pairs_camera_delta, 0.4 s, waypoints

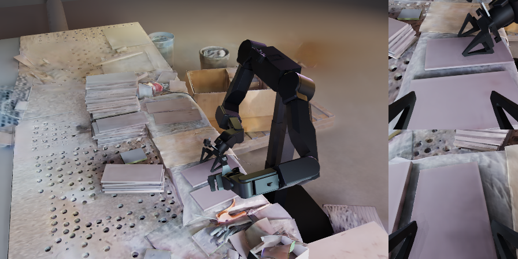R 63 175 1848, -61 79 -3, -48 -34 81, 100. L 109 209 1651, -35 2 94, 91 -23 35, 98. Camera 1214, 0 -83 -56

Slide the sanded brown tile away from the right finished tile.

R: position x=+4 y=+2 z=-1 rotation rx=+0.4 ry=-0.5 rz=-0.7 grip=+1 | L: position x=+0 y=+0 z=+0 grip=+1
